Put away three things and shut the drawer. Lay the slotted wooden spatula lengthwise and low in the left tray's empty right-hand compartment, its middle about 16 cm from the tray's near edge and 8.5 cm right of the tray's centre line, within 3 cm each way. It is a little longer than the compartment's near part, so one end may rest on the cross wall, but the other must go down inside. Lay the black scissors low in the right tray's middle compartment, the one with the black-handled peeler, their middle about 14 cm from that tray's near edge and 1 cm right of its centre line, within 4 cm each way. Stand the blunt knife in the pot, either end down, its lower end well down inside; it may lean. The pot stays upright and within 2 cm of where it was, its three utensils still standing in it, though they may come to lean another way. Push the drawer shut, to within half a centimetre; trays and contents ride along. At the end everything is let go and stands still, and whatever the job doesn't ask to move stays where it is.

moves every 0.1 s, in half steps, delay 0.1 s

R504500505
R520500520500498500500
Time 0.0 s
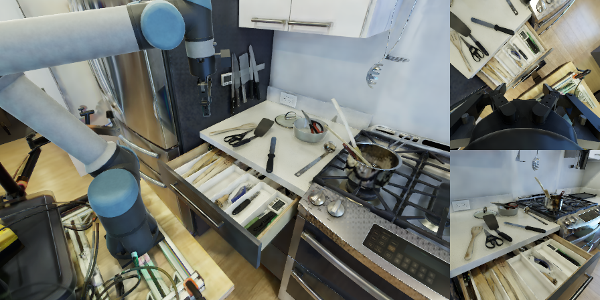C535 R484574412503600501503501400085

R542502545500496500500
R563508573501494502500
R577518599499492503500
R587532628499490503500
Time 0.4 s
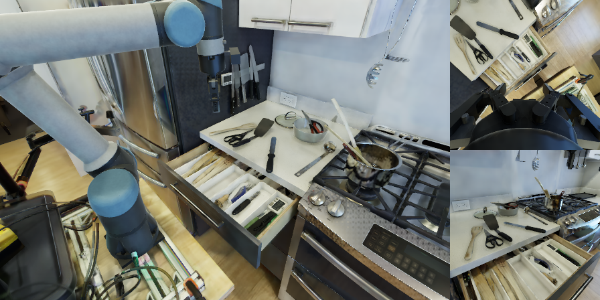C535 R494575423503600502506502400085

R590550653498488501500
R588572678501486502500
R575598699499486503500
R558624715499486503500
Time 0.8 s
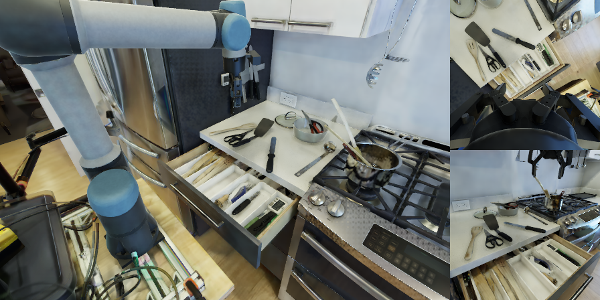C535 R510587453502600502514501401085

R535646721498486501500
R512666720498486501500
R488678709499488503500
R465686693497488503500
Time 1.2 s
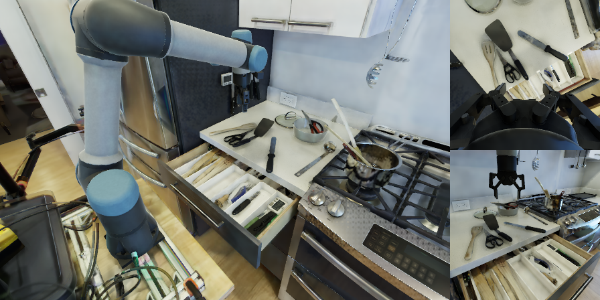C535 R514615493501600501523501403085

R448682670499488503500
R441670642498490501500
R442646611498492501500
R450614579498494501500
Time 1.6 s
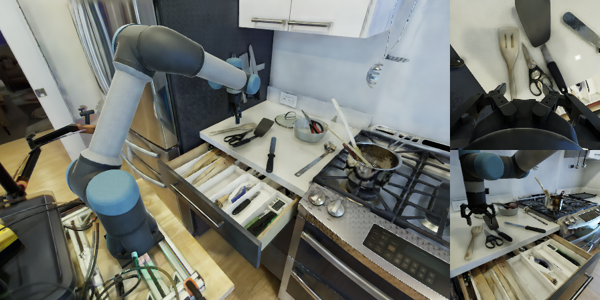C535 R505645521500600501529500404085

R466574546
R482536519
R493512503
R497504499
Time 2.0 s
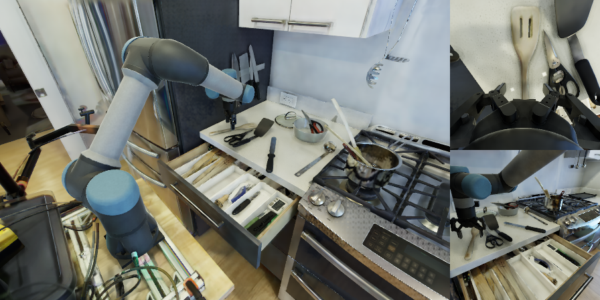C535 R501653526500600500530500405085

R497504499
R497504499
R497504499
R497504499
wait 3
R500504500498500501460
R500504500500500500460
R500506500500500500462
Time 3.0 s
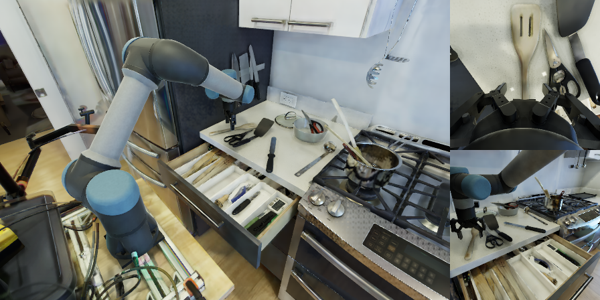C535 R501654527500600500530500405067

R498504501500500500478
R501502502500500500494
R501502502
R503504501
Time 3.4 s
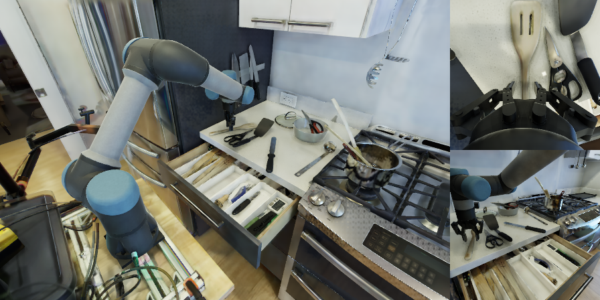C535 R501655527500600500530500405045

R503504501
R502506499
R502506499
R502506499
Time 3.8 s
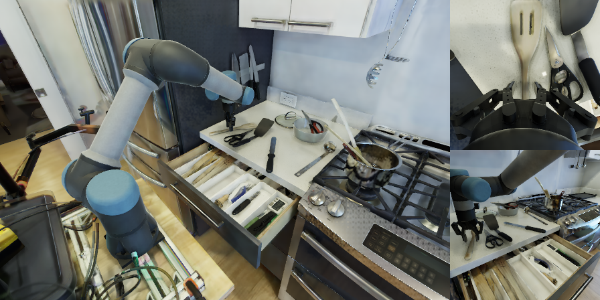C535 R501656526500600500530500405045

R503506501
R503506501
R503506501
R503506501
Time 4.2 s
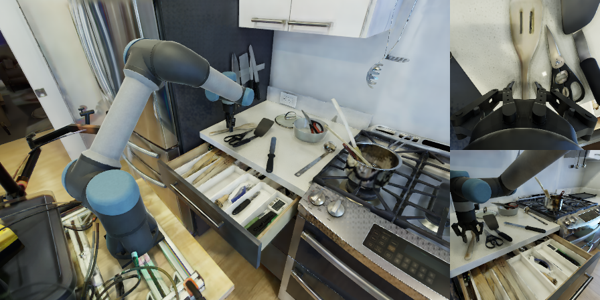C535 R501657527500600500530500405045

R503506501
R502506499
R502506499
R502506499
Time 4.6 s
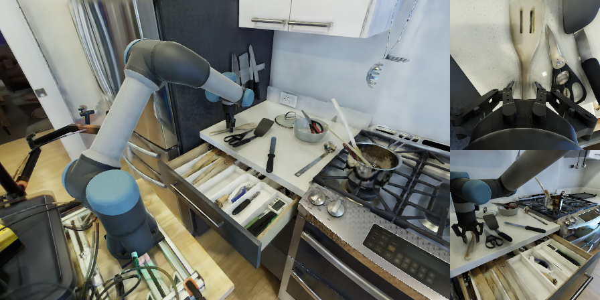C535 R501658527500600500530500405045

R503506501
R503506501
R500500500
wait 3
R500492500
R500486500
R500486500
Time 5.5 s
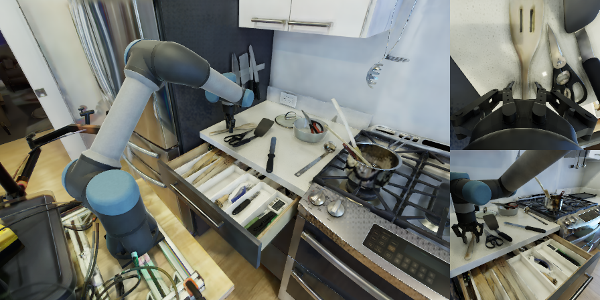C535 R500658526500600500530500405045

R503490501
R503492503
R503492503
R503492501
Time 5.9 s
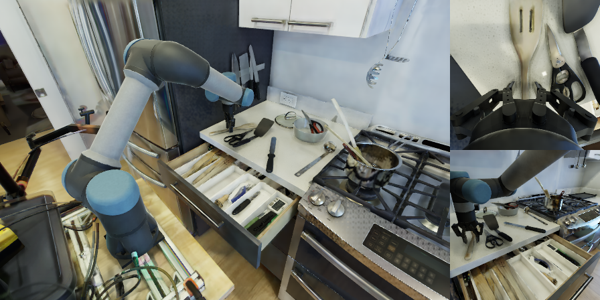C535 R500657526500600500530500405045

R502494499
hold
hold
hold
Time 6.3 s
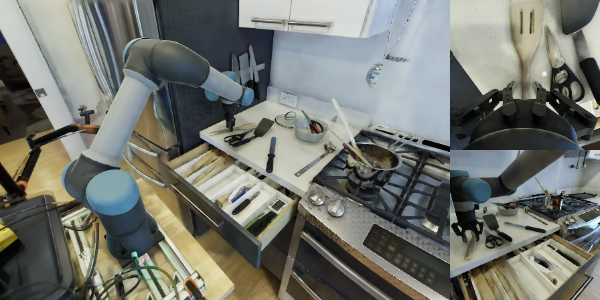C535 R501656527500600500530500405045

hold
R502500499500500500460
R502500499500500500460
R502500499500500500460
R502500499500500500474
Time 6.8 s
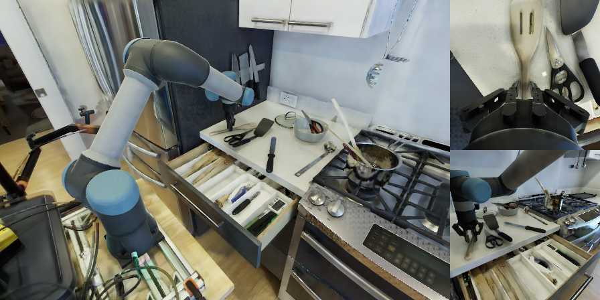C535 R501656526500600500530500405020

R500500500500500500480
R500500500500500500480
R492468497500498500480
R485434491
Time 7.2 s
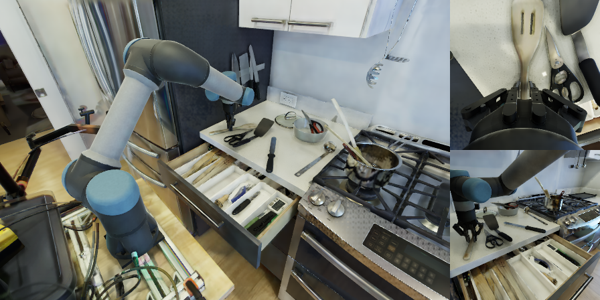C535 R501656526500600500531500405020

R480414470499488498490
R479422452501478497490
R480430439501470497490
R481432438503470497490
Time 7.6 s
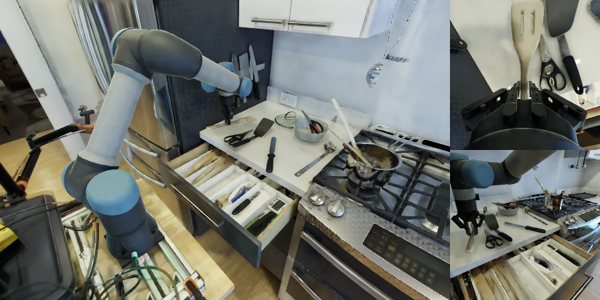C535 R497641519501600500541500409020

R488456459502480499490
R496482482502492499490
hold
hold
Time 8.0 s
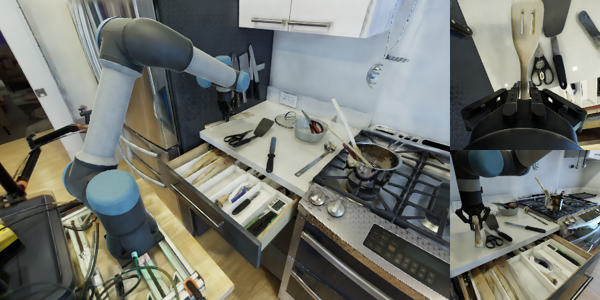C535 R496635514502600501548500412020

hold
R501502493
R503506472500496500490
R504508439500492500490
R504512406500488500490
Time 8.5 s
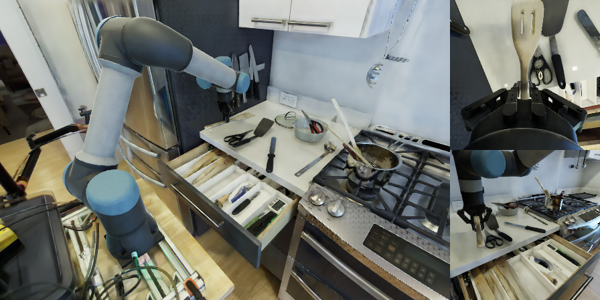C535 R496636509502600501550500414020

R500514377502486499490
R491520357502484499490
R480522342501484497490
R467526333501482497490
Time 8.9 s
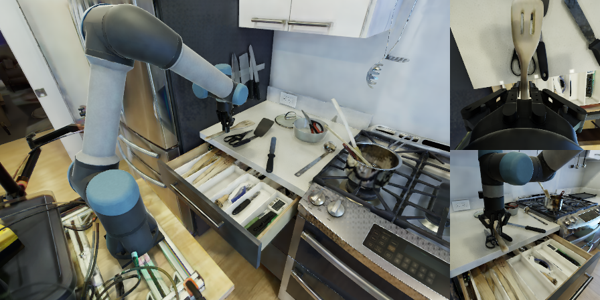C535 R495640485502600502558500419020

R455530330503482497490
R445532336504482498490
R439532348501484497490
R436530366501484497490
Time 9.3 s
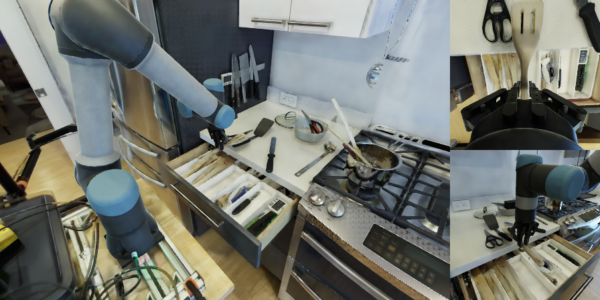C535 R485646454503600503567500425020

R440528389501486497490
R452522416502490499490
R468514448
R486506478
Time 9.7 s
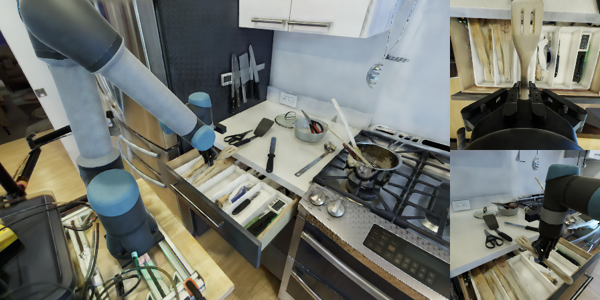C535 R476650437503600504572500430020

R498500496
hold
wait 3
R502512504497498503490
R504522505492498508490
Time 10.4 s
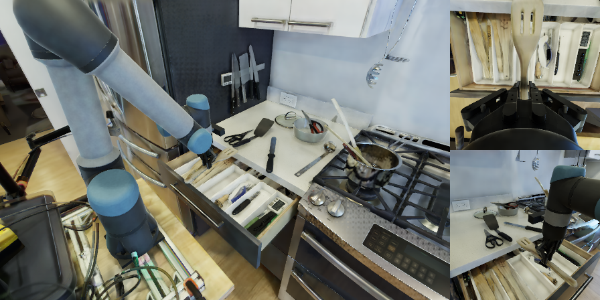C535 R476650437503600503572500430020

R502522505492498506490
R504520505492500506490
R502524505492500508490
R504522505494500507490
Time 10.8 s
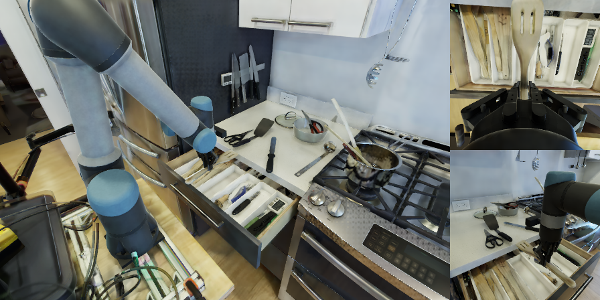C535 R477655438499600498572500431020

R502522504494500507490
R502524505492500508490
R502522504492500508490
R502524505492500508490
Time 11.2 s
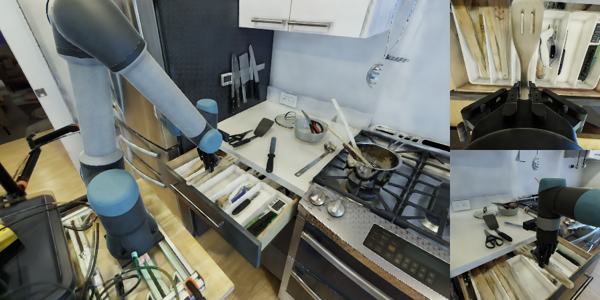C535 R477659439494600494572500431020

R502526504492500508490
R502522504492500508490
R502522504492500506490
R504524505492500508490
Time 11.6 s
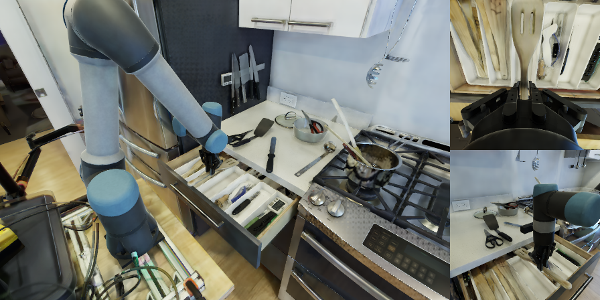C535 R478662439490599491572501431020

R502522505493500505490
R506520508494500507490
R509520511493500505490
R517522519494500507490
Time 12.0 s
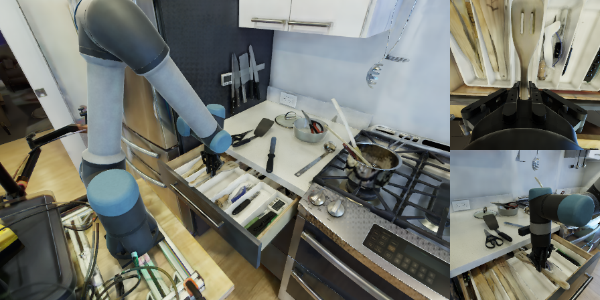C535 R479666441486598487572501431020

R520516520
R513508514
R513508514
R514508516
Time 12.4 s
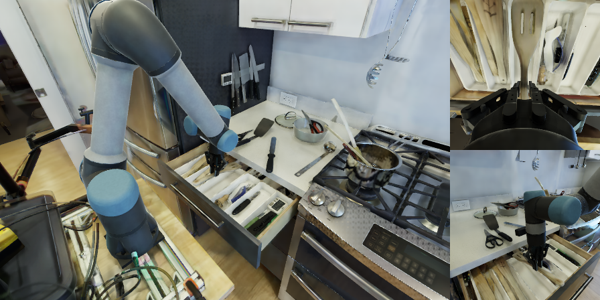C535 R482668444485598486572501431020

R513508514
R513508514
R514508516496500502490
R513508514
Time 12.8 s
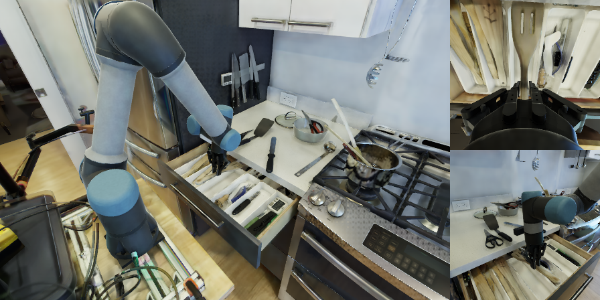C535 R485669447485598485572501431020

R511510515500500500490
R514514516
R513514514
R509518509504500494490
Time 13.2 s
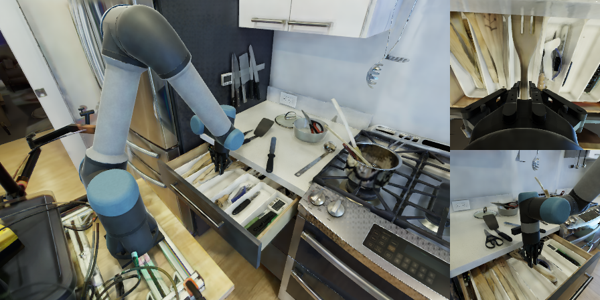C535 R488671449485598486572501431020

R506524508509500490490
R505522507508500492490
R503524503508500492490
R503526501509500491490
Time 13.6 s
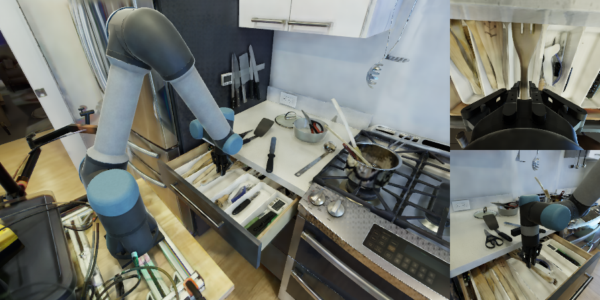C535 R489674451490599490572500431020

R501524502509500491490
R501524502508500492490
R500524500508500492490
R500526500508500492490
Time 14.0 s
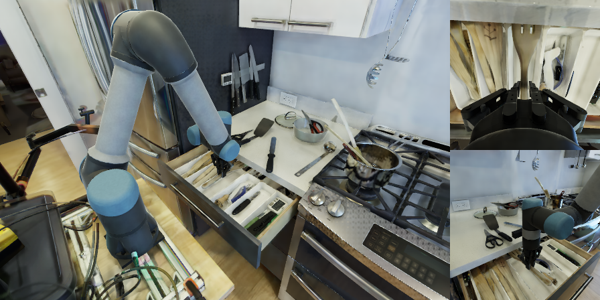C535 R490678451496600496572500431020

R497524499508500492490
R497522499508500492490
R497522497508500492490
R497518499506500493490
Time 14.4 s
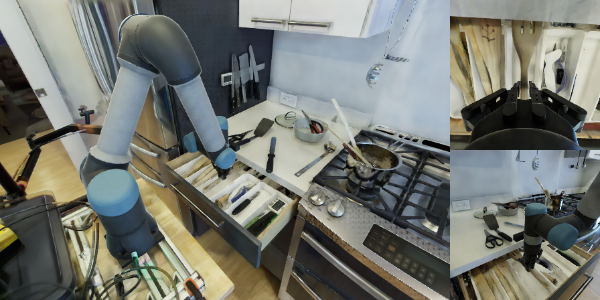C535 R490681452502600502572500431020

R497518499506500493490
R497518499505500496490
R497516497505500496490
R497514497505500496490
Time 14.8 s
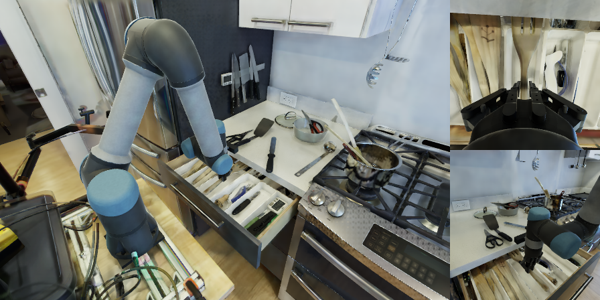C535 R491684452506600505572500431020

R497514497
R497514497503500497490
R497510497
R497508497503500497490
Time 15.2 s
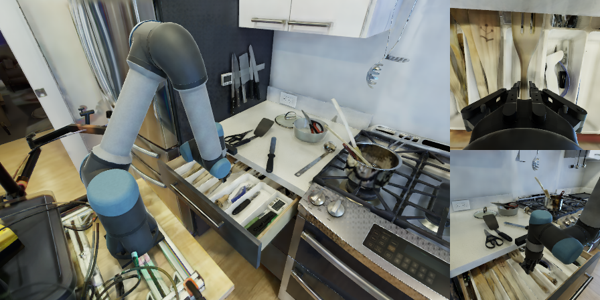C535 R490685452508599508572499431020

R497508499
R497510499
R497510499502500499490
R497510499
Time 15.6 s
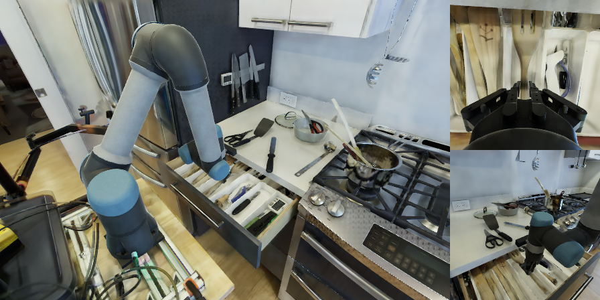C535 R490686452510599509572499431020

R497508499503500497490
R499508498
R499508498503500497490
R497510499
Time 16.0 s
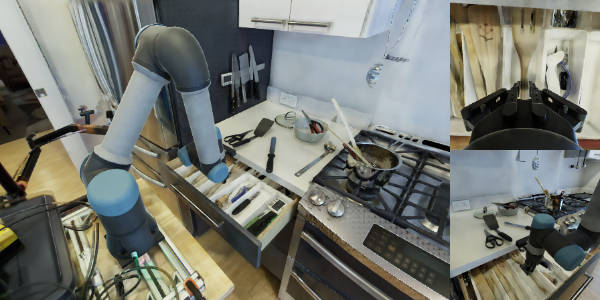C535 R491687452511599511572499431020

R497510499504500498490
R497508499
R497508499504500498490
R497506499
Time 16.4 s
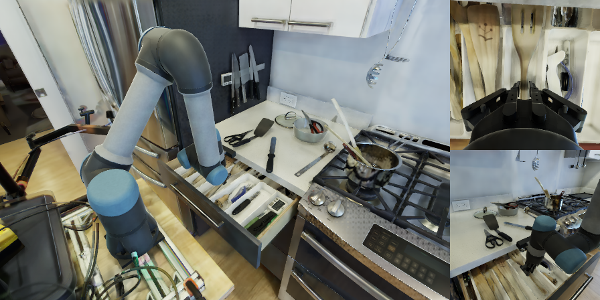C535 R491688452513598513572500431020

R497506497
R497504497
R497504497
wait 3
R500500500498500501518
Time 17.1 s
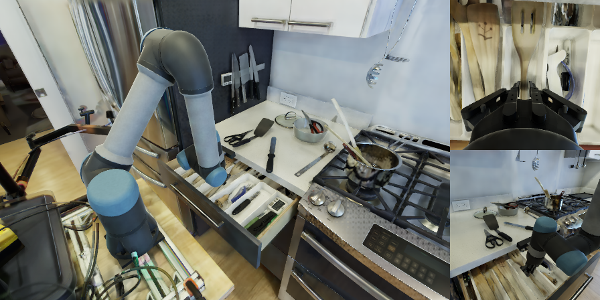C535 R490689452513598513572500431020

R500500500498500501518
R500500500500500500518
R500498500500500500509
hold
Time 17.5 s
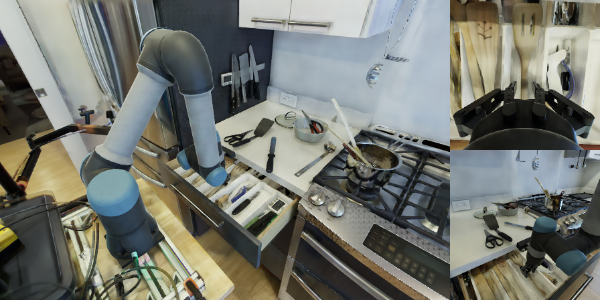C535 R490689452513598513572500431038

hold
hold
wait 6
R501456502
R501414502
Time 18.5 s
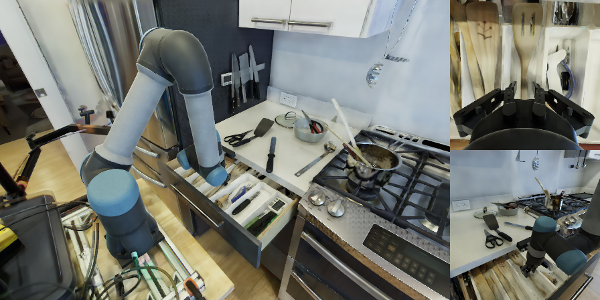C535 R490688452512598512572500431038

R506382513
R508388523497502503500
R519398548492504508500
R527408565490506511500
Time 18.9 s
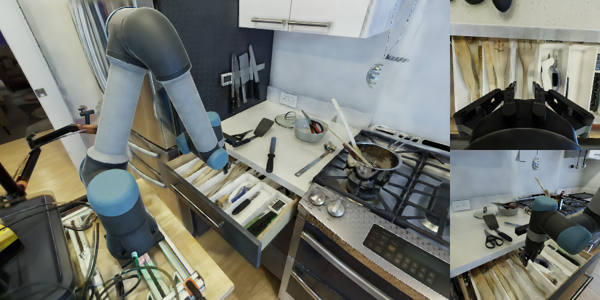C535 R492667455510599511571500430038

R533414579490506511500
R532416578490506511500
R532414578488506512500
R532414578488508512500
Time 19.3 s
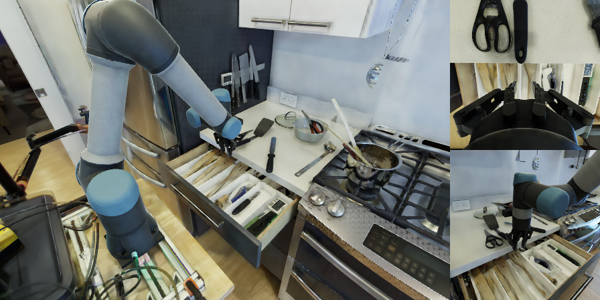C535 R498652470503600503568500427038

R520446550492506508500
R507480521
R499504498
hold
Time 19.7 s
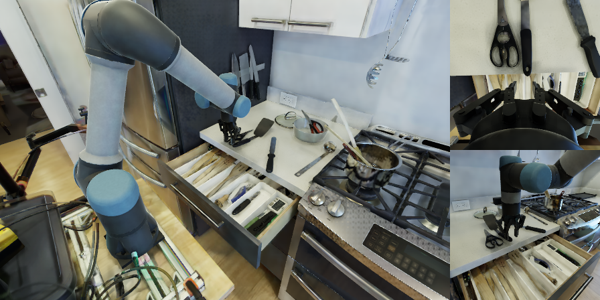C535 R500645476500600500567500425038

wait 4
R506504513
R524506549
R544512594
R555518629
R550524638
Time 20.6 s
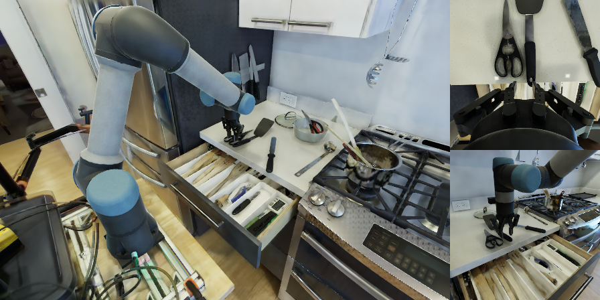C535 R507646489500600500567500425038

R539524623
R524518583
R509510540
R500504509
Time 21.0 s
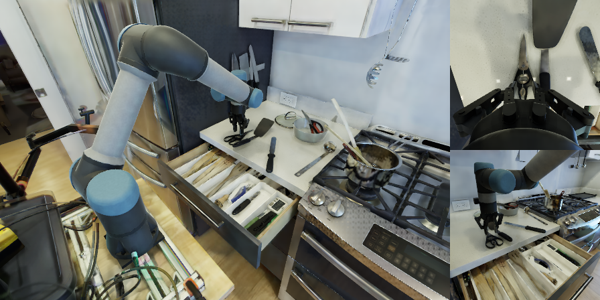C535 R512650506500600500567500425038

hold
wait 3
R508502508500498500508
R515506515500498500508
R514506516500500500507
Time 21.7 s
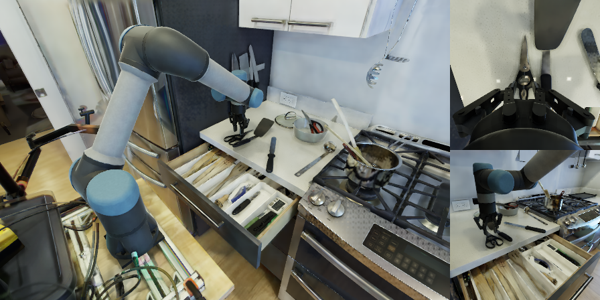C535 R513650507500600500567500426046

R513506514
R514506511
R515508513
R514506511
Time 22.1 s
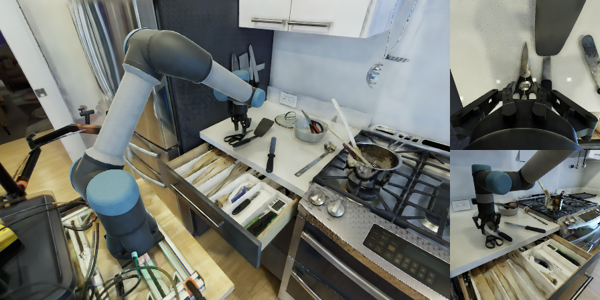C535 R515651510500600500567500425046

R514506511
R514506511
R513506510
R512506508
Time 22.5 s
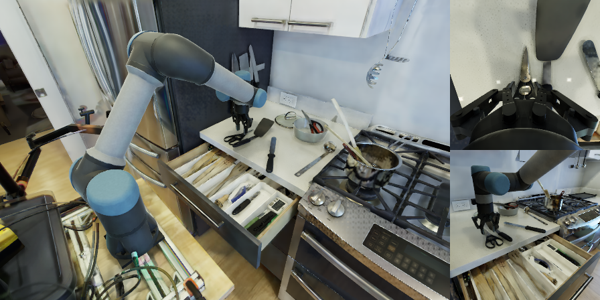C535 R517652512500600500567500425046

R510506507
R510506507
R509506505
R509506505
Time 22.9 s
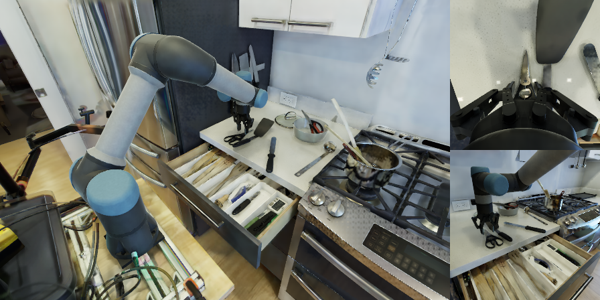C535 R519653513500600500567500425046

R508506503
R506504504
R505504502
R503506501
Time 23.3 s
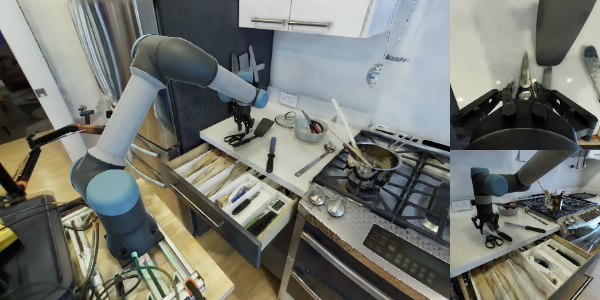C535 R519654514500600500567500425046

R503506501
R503506501
R503508501
R503508501
